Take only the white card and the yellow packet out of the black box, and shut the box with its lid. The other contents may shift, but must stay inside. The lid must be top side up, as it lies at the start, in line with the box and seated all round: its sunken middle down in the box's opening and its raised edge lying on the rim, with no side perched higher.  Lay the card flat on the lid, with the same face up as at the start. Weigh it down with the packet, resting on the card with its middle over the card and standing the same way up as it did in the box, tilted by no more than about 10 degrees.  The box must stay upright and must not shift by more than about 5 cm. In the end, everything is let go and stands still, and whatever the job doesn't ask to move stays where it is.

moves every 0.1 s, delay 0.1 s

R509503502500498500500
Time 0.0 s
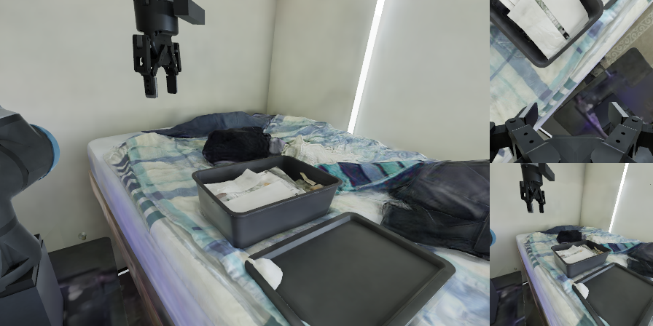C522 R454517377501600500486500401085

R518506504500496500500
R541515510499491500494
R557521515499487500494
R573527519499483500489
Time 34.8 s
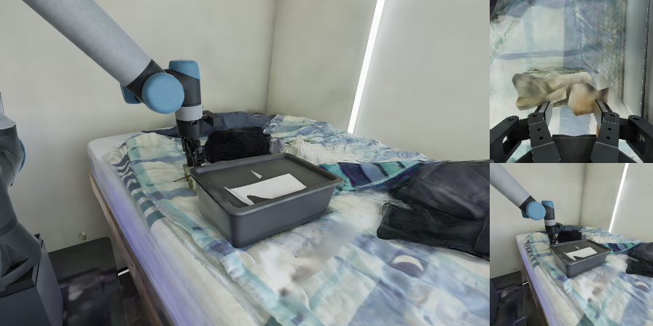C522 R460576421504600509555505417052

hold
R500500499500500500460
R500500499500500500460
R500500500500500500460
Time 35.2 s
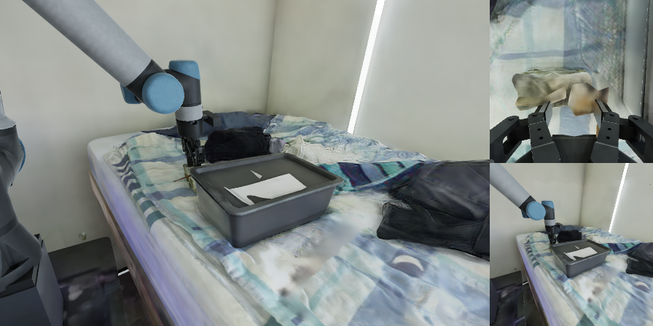C522 R460576421504600509555505417045

R501500500500500500462
R501500500500500500463
R501500500500500500463
R500491500
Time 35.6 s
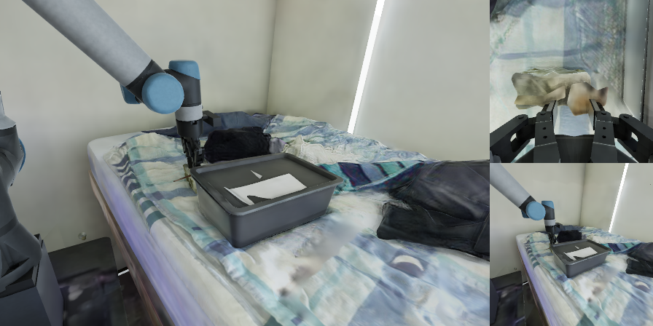C522 R460576421504600509555505417038

R500482500
R501459500
R501443500
R502428501
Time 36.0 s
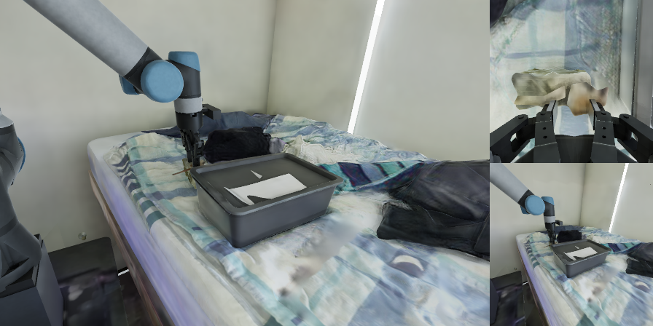C522 R460568421504600508555505417038

R501426500
R508434495
R513445490
R530466476498500500490
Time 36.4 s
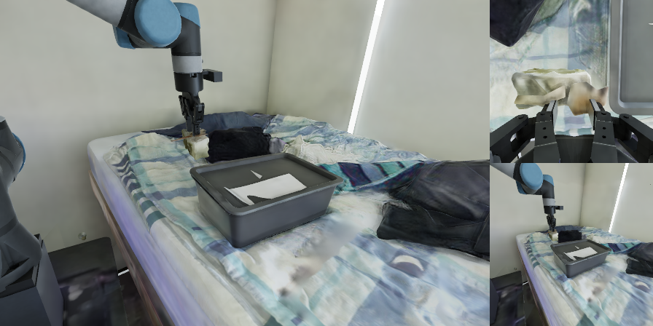C522 R461544420504600508555505417038

R541479466
R556492453496500500490
R561496449496499500490
R565498445496499501490
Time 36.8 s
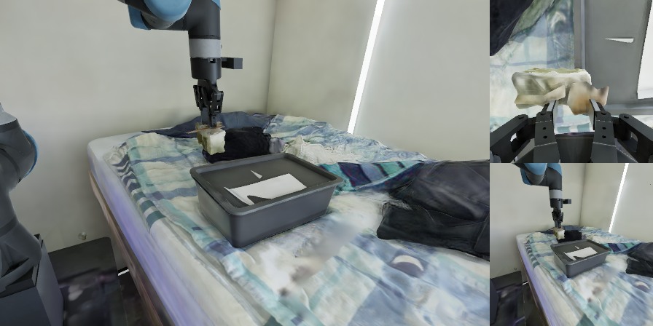C522 R476537408504600505555502417038

R565499444496499501490
R564499445496500501490
R564499446496499500490
R553502455
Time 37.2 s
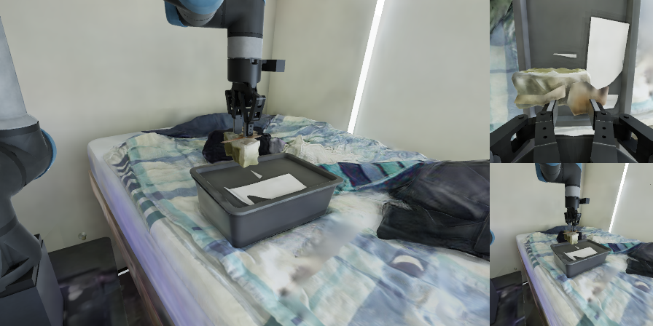C522 R499537389502600500556499417038

R542504464498499500490
R523511480
R514516488
R504512497
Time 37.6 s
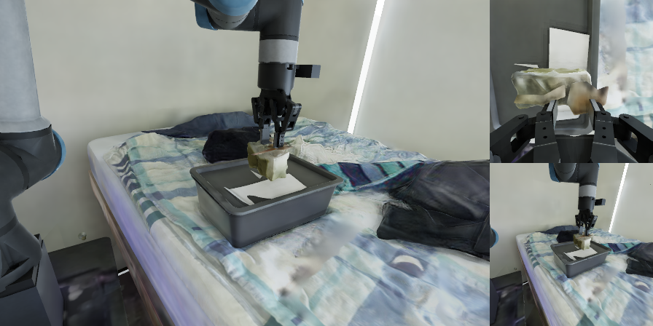C522 R513539378502600498557497418038

R502505498
hold
hold
R501506499
R501513498
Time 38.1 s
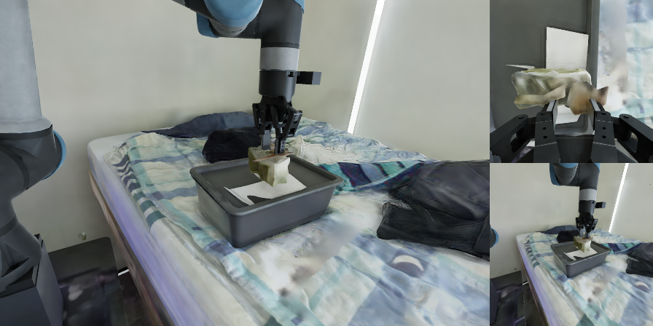C522 R514542377502600498557497418038

R501517498
R500516499
R500510499
R500505499
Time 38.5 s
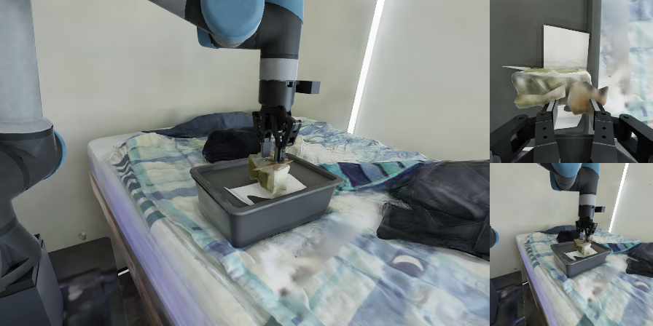C522 R514547377502600498557497418038

R500501499500499500514
R500501500500499501514
R500501500500499501514
R500501500500500500511
